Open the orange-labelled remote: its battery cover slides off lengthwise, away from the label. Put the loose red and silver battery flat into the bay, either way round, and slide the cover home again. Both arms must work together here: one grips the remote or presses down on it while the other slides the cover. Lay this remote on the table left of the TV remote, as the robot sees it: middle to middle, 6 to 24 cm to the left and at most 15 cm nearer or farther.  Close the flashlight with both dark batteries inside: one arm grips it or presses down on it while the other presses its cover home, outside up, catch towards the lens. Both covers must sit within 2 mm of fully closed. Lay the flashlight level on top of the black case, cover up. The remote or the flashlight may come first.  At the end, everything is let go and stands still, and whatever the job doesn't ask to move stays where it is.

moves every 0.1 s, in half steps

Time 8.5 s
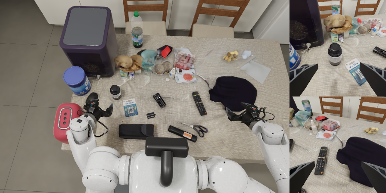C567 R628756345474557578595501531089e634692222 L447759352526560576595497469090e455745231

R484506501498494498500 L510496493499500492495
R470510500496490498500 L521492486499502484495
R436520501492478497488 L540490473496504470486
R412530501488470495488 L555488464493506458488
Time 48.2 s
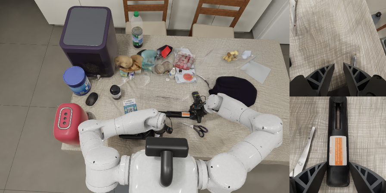C567 R579810349458591501504500600041e628695296 L530801314522597493464502407027e440731300

L470512446503514514500
L481508465503510508500
L489504485500506504500
L496500496
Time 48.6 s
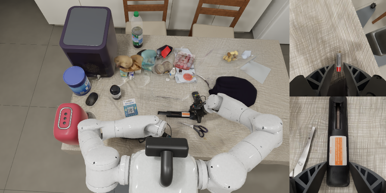C567 R579810349458591501504500600041e628695296 L527802308516598493458501409027e439730301

hold
hold
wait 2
L500518500
L500538498500502500500
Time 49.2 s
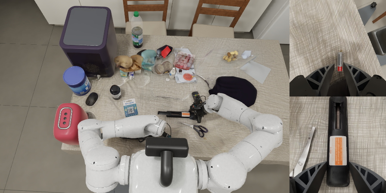C567 R579810349458591501504500600041e628695296 L527805308516598493457501410027e439731301

L500538494
L502532494498502500500
L502520498
L502514496
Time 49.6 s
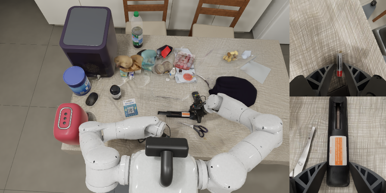C567 R579810349458591501504500600041e628695296 L527810308516598493456500410027e440733299

L502506498500500500479e505512488
L502502498500500500479e503510490
L504500496500500500490
L502500496
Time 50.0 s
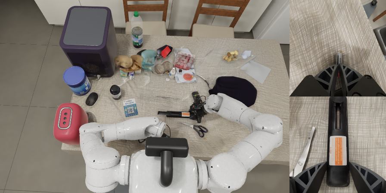C567 R579810349458591501504500600041e628695296 L527811308515599493456500410009e440734298

hold
hold
L507492508498498498500
L513482517498494498500
L529468546500488496500
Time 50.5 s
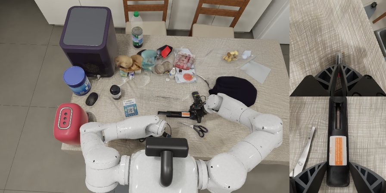C567 R579810349458591501504500600041e628695296 L528808310516598492459499409009e442734299

L543460565500484494500
L557458592501476492500
L568462603501472490500
L572474609499472490500
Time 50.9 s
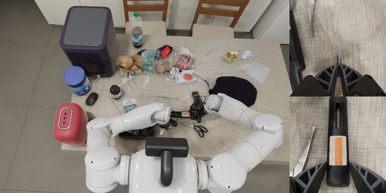C567 R579810349458591501504500600041e628695296 L540801328523597494475500403009e451733304

L574486611499472490500
L568496599499474490500e581508508
L560500584499476490500e576506502
L542506553498484494500
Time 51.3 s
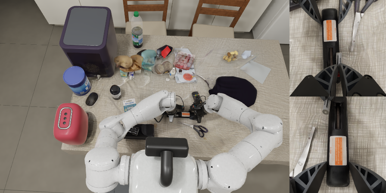C567 R579810349458591501504500600041e628695296 L552801347529596498493501400009e465734306

L529506534498490496500
L516502521
L507498508
L502498502
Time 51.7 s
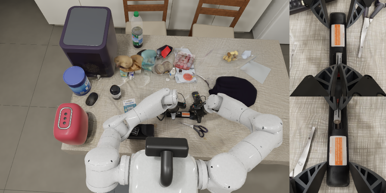C567 R579810349458591501504500600041e628695296 L554802350531595499496500400009e469734306

L502498502
L500498504
L500498504
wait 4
L498508500500498500500
L496518498500494500500
L496522494
L498518494498496500500
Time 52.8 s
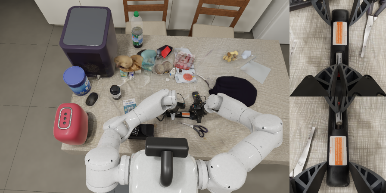C567 R579810349458591501504500600041e628695296 L554804351531595500499500400009e469735305

L500512496
L500508496e507512485
L500504496500500500510e505510488
L504504494498500498510
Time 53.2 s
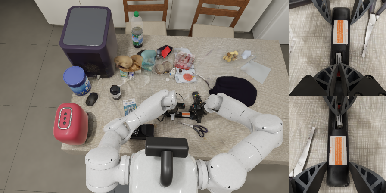C567 R579810349458591501504500600041e628695296 L554805351531595500500501400014e470736303

L502502496500500500506
hold
hold
hold
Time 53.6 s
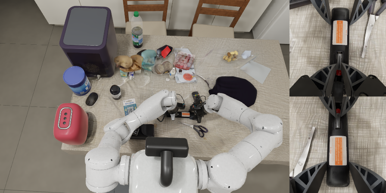C567 R579810349458591501504500600041e628695296 L554806350531595501500501400018e470737303

L490496499
L480488499500500502500
L452484504499500508500
L432480507501502510500
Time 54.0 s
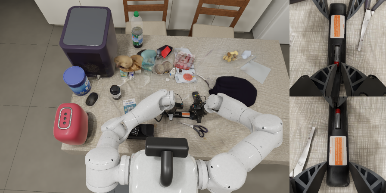C567 R579810349458591501504500600041e628695296 L548803349528596499499499400018e465736304

L409486513503502514492
L395494512501502518492
L401504511501502516495
L413508510503502514500
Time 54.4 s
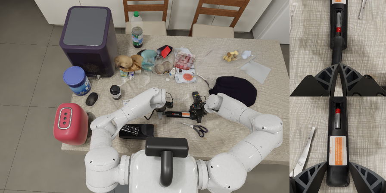C567 R579810349458591501504500600041e628695296 L530802351518598499497500400009e454733306

L438512505501502510500
L458510505501502508500
L480504503
L490500503
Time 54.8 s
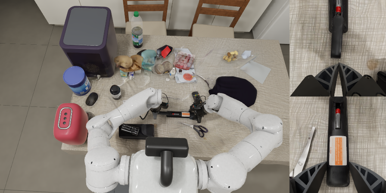C567 R579810349458591501504500600041e628695296 L523804351514599500496500400009e450731306

L496500502
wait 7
L502512506
L505526510
L508526505
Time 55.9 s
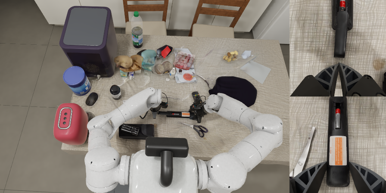C567 R579810349458591501504500600041e628695296 L522807353513599500496501400009e451732306

L510522497
L508514497
L506510498
L518504497
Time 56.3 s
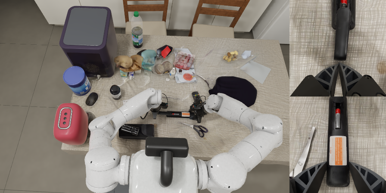C567 R579810349458591501504500600041e628695296 L523810353513599500496500400009e453733305

L532500496
L536498493
L534496495
L532498494
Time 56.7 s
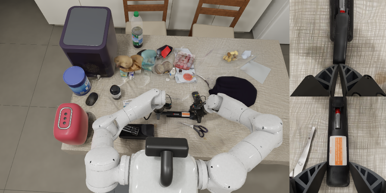C567 R579810349458591501504500600041e628695296 L529810352513599500496500400009e457733306

L532498494
L530498494
L532498494
L530498496
